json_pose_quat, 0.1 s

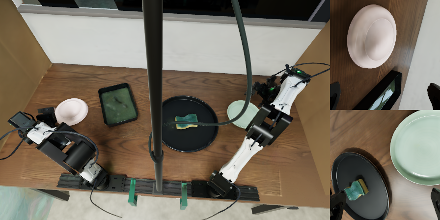R 395 -437 199, 35 36 -86, -32 -82 -47, 95. L 245 503 147, 77 15 -62, 60 16 78, 94. Camera -189 -23 923, 56 1 -83, 6 -100 2
{"right": {"position": [0.395, -0.437, 0.199], "rotation": [0.222, -0.944, 0.202, -0.139], "gripper": 0.095}, "left": {"position": [0.245, 0.503, 0.147], "rotation": [0.283, 0.560, 0.705, 0.330], "gripper": 0.094}}

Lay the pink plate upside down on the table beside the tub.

{"left": {"position": [0.247, 0.503, 0.152], "rotation": [0.283, 0.562, 0.701, 0.337], "gripper": 0.096}}
